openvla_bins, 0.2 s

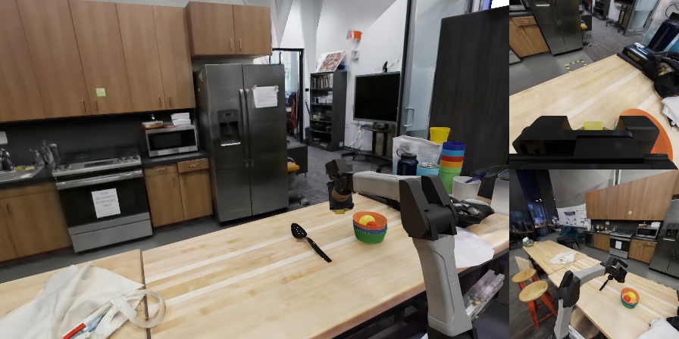R 318 156 1036, 19 31 93, 98 -5 -18, 25. Camera 572, -6 -96 -29

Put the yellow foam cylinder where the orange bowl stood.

112 132 123 126 116 125 0
